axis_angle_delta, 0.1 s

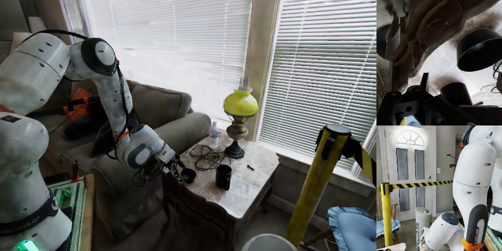R 512 218 91, 54 -7 -84, 42 89 19, 88. Camera 263 -466 733, 34 83 -45, 92 -39 -1

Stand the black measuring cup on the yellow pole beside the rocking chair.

position: 0.4 0.1 0.2; rotation: 0.09 -0.92 -0.38 1.1
